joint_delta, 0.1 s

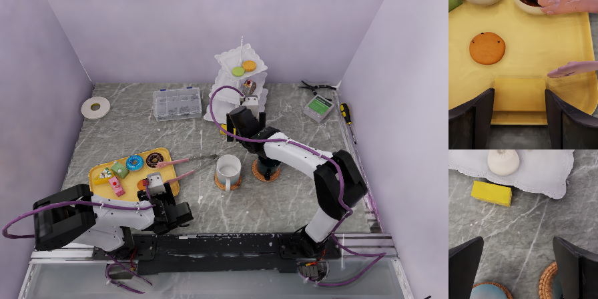R joints 38 96 66 -13 29 23, 386 -95 127, 80 1 -60, 3 -100 2, 81. L joints -68 75 19 -30 -65 -84, 183 218 22, 85 31 -42, 33 -94 -2, 55. Camera -183 4 944, 52 -3 -86, -1 -100 2

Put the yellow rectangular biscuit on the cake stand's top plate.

R538648647465647631501 L500500500500500500493
